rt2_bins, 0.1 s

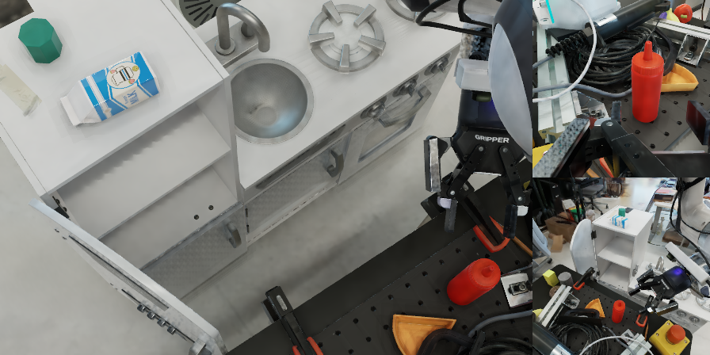R 295 -87 -25, -74 55 -38, 60 80 0, 62. Camera 228 231 760, 29 -17 -94, -51 -86 0

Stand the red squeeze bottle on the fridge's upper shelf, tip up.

0 122 133 127 128 128 128 85
